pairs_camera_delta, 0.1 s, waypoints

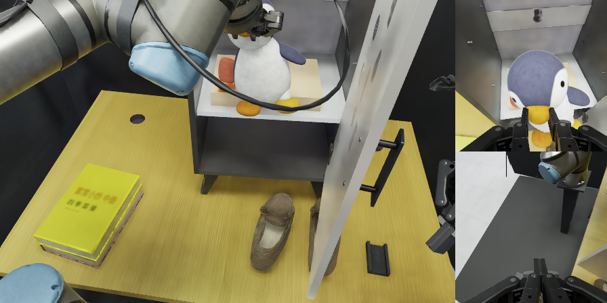R 252 108 449, -48 79 38, -29 -55 78, 2. L 30 -210 670, 14 -1 99, 98 15 -14, 28. Camera 926, 1 -69 -72

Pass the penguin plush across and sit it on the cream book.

R: position x=+11 y=-27 z=+26 rotation rx=+3.0 ry=+2.9 rz=+10.1 grip=+17 | L: position x=+11 y=-35 z=+35 rotation rx=+0.0 ry=+0.2 rz=+0.2 grip=-28
